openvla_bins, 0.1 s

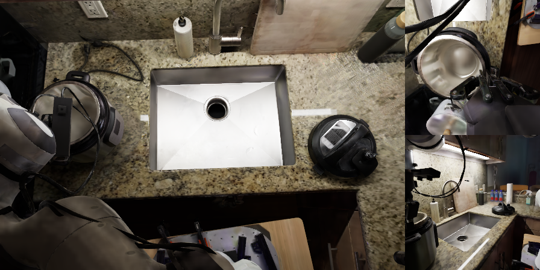R -393 26 787, 1 20 98, 5 98 -20, 12. Camera 989, 0 -23 -97

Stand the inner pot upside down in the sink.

128 128 127 128 128 128 0
